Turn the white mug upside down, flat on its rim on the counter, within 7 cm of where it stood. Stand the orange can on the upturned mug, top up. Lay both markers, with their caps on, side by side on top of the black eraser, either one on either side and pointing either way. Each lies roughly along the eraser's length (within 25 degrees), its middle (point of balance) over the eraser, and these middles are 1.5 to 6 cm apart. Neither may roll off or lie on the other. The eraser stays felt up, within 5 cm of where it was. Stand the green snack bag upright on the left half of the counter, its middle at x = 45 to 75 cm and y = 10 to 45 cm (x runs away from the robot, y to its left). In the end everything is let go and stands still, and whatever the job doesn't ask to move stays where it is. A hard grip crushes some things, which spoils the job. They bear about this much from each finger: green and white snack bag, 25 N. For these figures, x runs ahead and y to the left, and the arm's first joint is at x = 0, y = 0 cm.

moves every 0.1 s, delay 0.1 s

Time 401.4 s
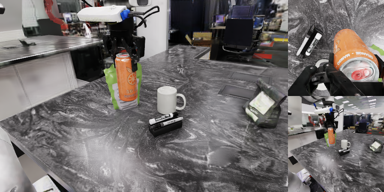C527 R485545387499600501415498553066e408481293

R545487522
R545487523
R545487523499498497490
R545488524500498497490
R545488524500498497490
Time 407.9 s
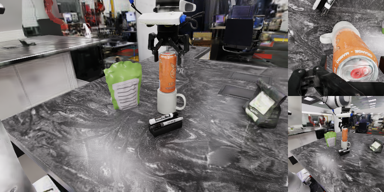C527 R520551411500600500414500552089e438482322

hold
R500498500
R500498500
R500498500
R500498500
R500498500
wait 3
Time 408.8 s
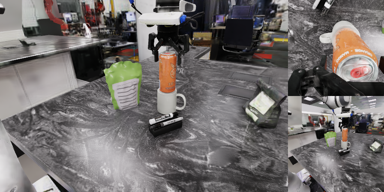C527 R520551411500600500414500551089e438482322

hold
R500488499
R500477499
R501460500
R501449501
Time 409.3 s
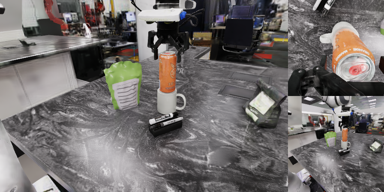C527 R520546410499600499414500551089e438482322

R502447501
R503451502
R504469503
R506486504
R506499504
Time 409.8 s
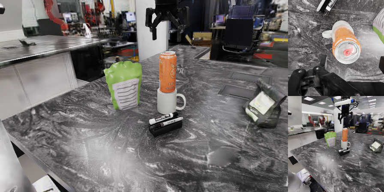C527 R519529410500600500414500551089e438482323

R506504504
R505504503
R503501501
R500498499
R498496498
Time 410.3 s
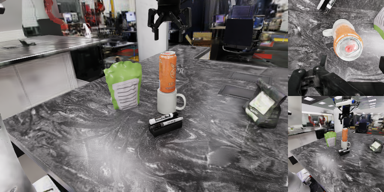C527 R521531411499600499414500552089e440483325

R498496498
R498498498
R498499498
R498500498
R498500498
R498501498
R498501498
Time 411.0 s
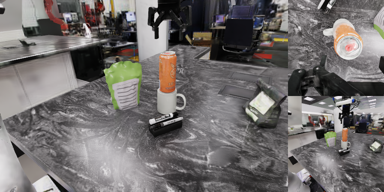C527 R521529411500600500414500552089e440483325

R498502498
R498502498
R499502499
hold
hold
